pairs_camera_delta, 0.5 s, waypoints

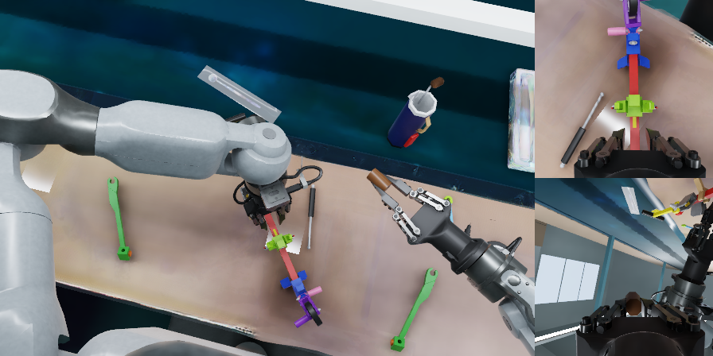R 193 6 787, -70 -65 31, -68 73 0, 22. L 11 100 985, 10 51 85, -92 37 -11, 31. Camera 1060, 0 -29 -96

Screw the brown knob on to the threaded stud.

R: position x=-21 y=-7 z=+7 rotation rx=+2.4 ry=+0.4 rz=-2.3 grip=-11 | L: position x=+0 y=+0 z=+0 rotation rx=+0.0 ry=+0.0 rz=-0.1 grip=-1
